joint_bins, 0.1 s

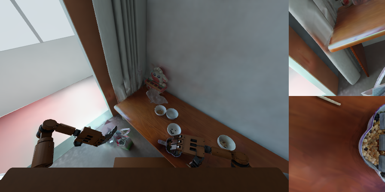R joints 87 -51 -112 -79 119 51 -108, 241 -311 59, -30 -37 -88, -91 -17 38, 80, tips -132 -42 140, -182 -130 121, -160 -161 118, -136 -189 111. L joints -84 -76 -118 91 -59 -114 2, 447 395 112, 91 31 -26, 32 -95 -1, 121, tips -131 38 143, -216 178 107, -191 209 105, -162 233 93. Torso joints 556. Base. Camera 89 2 880, 68 0 -73, 0 -100 0

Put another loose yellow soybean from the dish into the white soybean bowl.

129 127 127 129 126 127 129 178 128 128 128 129 129 127 129 129 127 128 129 127 128 128 128 128 128 128 128 255 128 128 128 128 128 128 128 128 128 128 128 128 128 128 128 128
